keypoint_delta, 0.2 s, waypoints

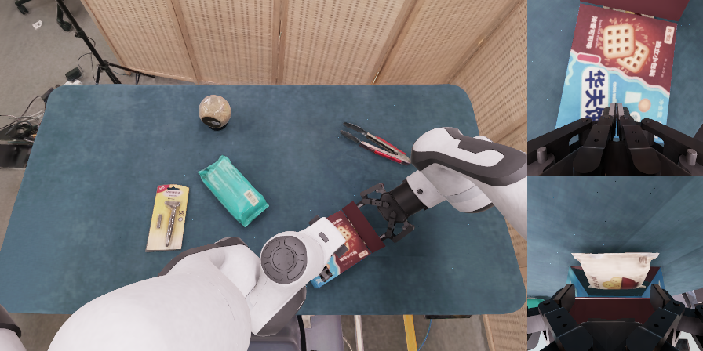R 272 786 162, -64 69 -35, 49 1 -87, 85. L 128 767 78, 29 95 11, 61 -10 -78, 1. Camera 837, 0 93 36, 100 0 0

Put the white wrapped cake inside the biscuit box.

R543511524491494495498491489 L498501500497500502502499495
